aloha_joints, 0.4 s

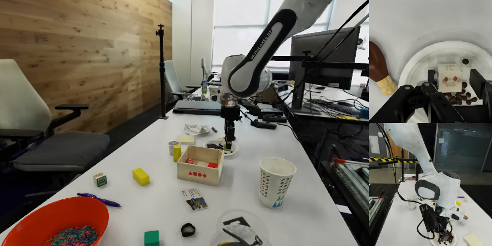R joints -15 20 -6 -132 5 152 -34, 484 -191 31, -2 1 -100, -17 99 1, 51. Camera 447 580 384, 27 -90 -33, -96 -28 1
[-0.269, 0.347, -0.101, -2.304, 0.087, 2.647, -0.589, 0.58]

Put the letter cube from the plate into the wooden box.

[-0.274, 0.349, -0.098, -2.303, 0.087, 2.660, -0.591, 0.58]
